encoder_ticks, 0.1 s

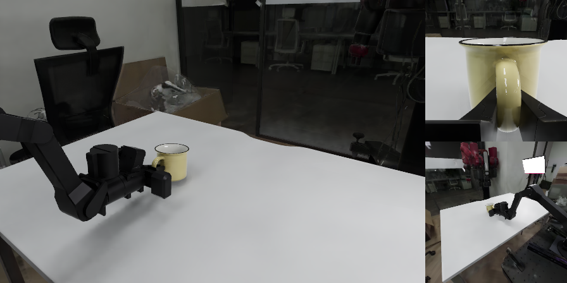R joints 3 151 76 67 3 0, 610 18 56, 99 -1 -14, -1 -100 1, 11. Camera 98 -471 451, 77 48 -42, 52 -85 -2
2078,3766,2913,2806,2085,2048,11

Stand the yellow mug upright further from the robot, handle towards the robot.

2077,3768,2900,2808,2085,2051,10
